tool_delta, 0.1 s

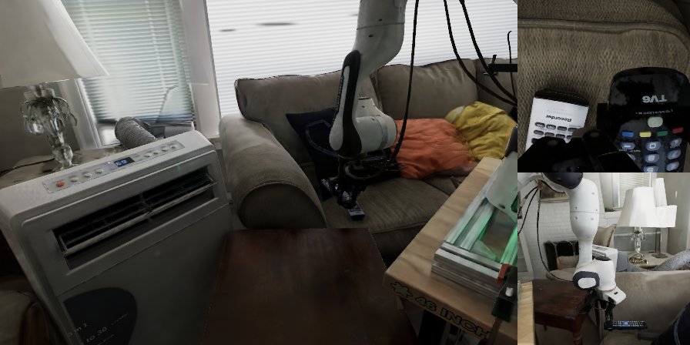R 265 537 852, -2 100 2, -98 -1 -21, 49. Camera 513, -3 44 90, 100 6 0

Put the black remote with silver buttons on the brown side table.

R526502444502503502460
